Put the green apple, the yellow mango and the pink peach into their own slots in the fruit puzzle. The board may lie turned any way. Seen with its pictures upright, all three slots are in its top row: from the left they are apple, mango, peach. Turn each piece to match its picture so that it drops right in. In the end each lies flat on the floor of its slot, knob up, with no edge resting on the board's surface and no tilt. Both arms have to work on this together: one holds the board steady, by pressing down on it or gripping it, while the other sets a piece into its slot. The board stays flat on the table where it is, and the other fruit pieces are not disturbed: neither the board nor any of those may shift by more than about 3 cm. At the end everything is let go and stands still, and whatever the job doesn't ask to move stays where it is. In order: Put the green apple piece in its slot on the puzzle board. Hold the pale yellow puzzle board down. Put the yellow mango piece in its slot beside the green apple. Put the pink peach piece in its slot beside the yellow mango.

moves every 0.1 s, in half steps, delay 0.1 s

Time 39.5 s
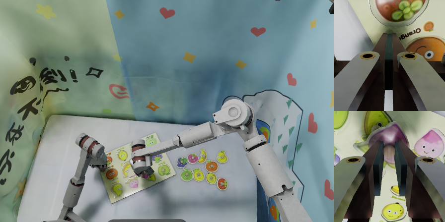C561 R467799344497600502432500426011e547675343 L423809352501600500600499496000e399788293

R444502462498462501490e485578507
R461502472502476503490
R475502481505486506490
R491502494518492511490e513510507
R497504500531498517490e520506510
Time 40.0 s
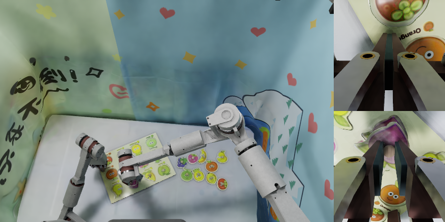C561 R455799337492599506453502412011e542685343 L423809352501600500600499496000e399788293

R502510496528498517490
R504516499524498512490
R504520502511500504490e509544508
R503524498e516564511
R498520494490500497490
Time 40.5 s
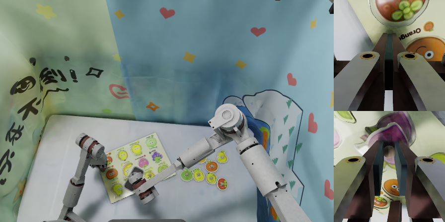C561 R456803337482595525454514413011e545689344 L423809352501600500600499496000e399788293

R500512497486500491490
R498504501491502494490e504528502
Re508524504
R499502496
hold
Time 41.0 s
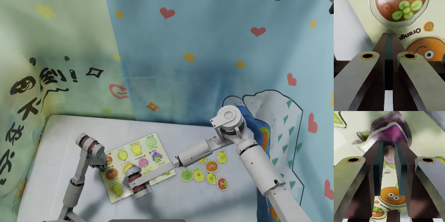C561 R455805337485597518453509412011e546697345 L423809352501600500600499496000e399788293

hold
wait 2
R502504499
R503508500500504500490
R503508500e510536503
R502508496e512544503
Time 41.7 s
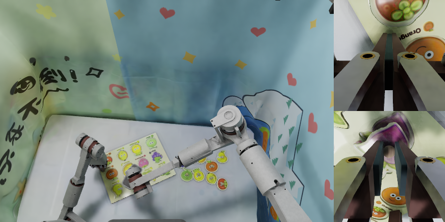C561 R456806338486597519452510413011e546697345 L423809352501600500600499496000e399788293

R503508490494500499490
R506504491495500496490
R505502494495502496490
R504502492493500498490e507536500
R504502495488500494490e506544498
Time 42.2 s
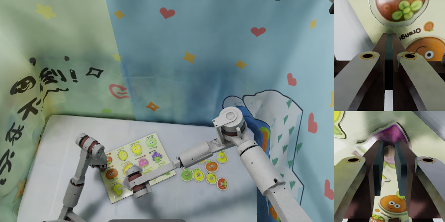C561 R457807336488598516452508412011e547703345 L423809352501600500600499496000e399788293

R501506494484502492490
R496504501487502493490
R497504502487500493490
R496504505491500494490e492528493
R495502506495502496490e497530492
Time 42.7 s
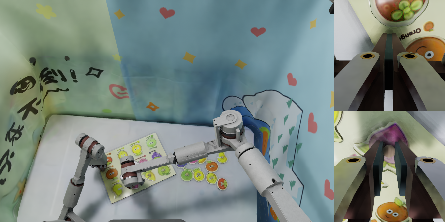C561 R457808336495600504453501412011e546709344 L423809352501600500600499496000e399788293

R497502500
hold
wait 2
R499502498
R497502500
R497502500
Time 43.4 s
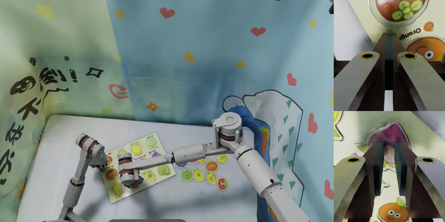C561 R457808336496600502452500412011e545713343 L423809352501600500600499496000e399788293

R496502498e502522496
R496502498e502522496
R498502497
R500500500
R503500500
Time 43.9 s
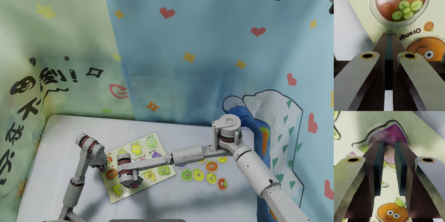C561 R456808336496600502452500412011e545715342 L423809352501600500600499496000e399788293

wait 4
R500500500500500500514
R500500500500500500508
R500500500500500500506
hold
hold
hold
R500486500500500500507 L497492500
R500472500500500500507 L494480499
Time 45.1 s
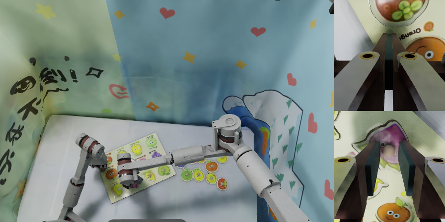C561 R456808336496600502452500412019e545715343 L423809352501600500600499496000e399787294

R505454496500500500505 L490462500
R508438494 L487448503
R510440493 L485442504
R511446492e514482509 L485442504
R510464493e512492506 L488456504
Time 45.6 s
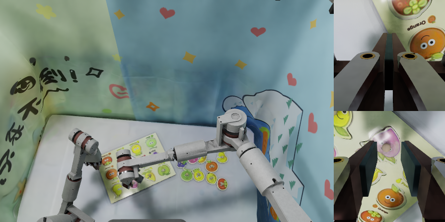C561 R458796334496600501452499412024e547709344 L418799351500600499600500497000e401784299

R507478492 L494468505
R505490496 L497484502
L501496502e516500498
Le514502495
hold
